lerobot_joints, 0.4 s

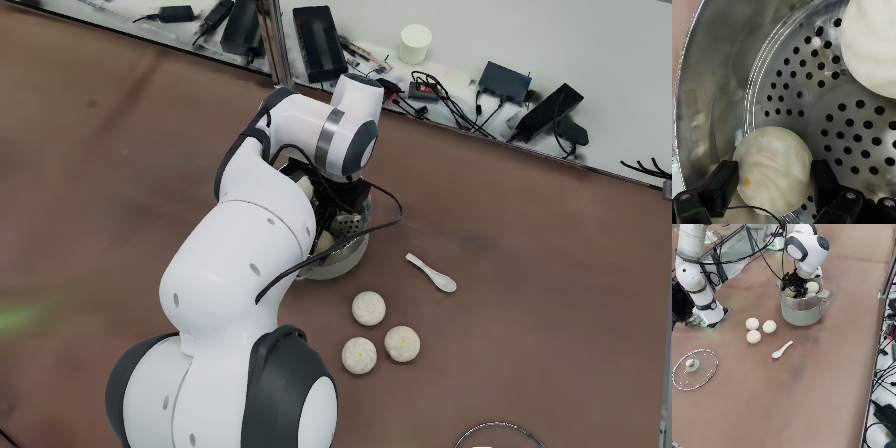R joints 48 35 -42 -95 29 87 -85, 487 178 160, -53 6 -85, 84 -9 -53, 59. Camera 253 40 953, 34 13 -93, 34 -94 -1
{"j1.pos": 48.3, "j2.pos": 34.9, "j3.pos": -42.0, "j4.pos": -94.8, "j5.pos": 28.6, "j6.pos": 86.7, "j7.pos": -85.1, "grip.pos": 92}

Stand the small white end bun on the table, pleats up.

{"j1.pos": 47.2, "j2.pos": 35.1, "j3.pos": -42.2, "j4.pos": -91.2, "j5.pos": 28.2, "j6.pos": 83.5, "j7.pos": -84.7, "grip.pos": 30}
